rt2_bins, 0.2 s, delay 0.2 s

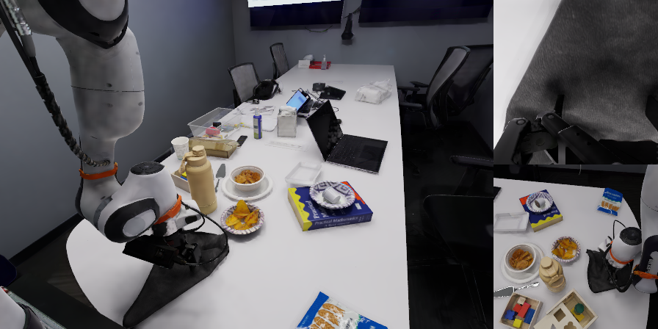R 344 -3 12, 2 0 -100, -5 100 0, 80. Camera 22 -399 620, 77 38 -52, 41 -91 -6

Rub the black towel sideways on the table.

0 127 109 128 128 128 132 21
